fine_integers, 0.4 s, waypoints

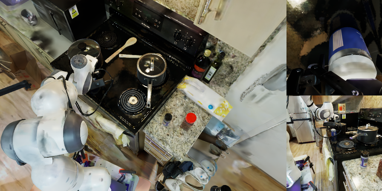R 509 294 31, 24 25 -94, -71 70 0, 88. Camera 76 -239 1007, 42 17 -89, 39 -92 1
50851,29389,3133,-10811,25963,1955,8780

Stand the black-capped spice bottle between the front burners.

50647,27892,10532,-10695,26070,1924,8780
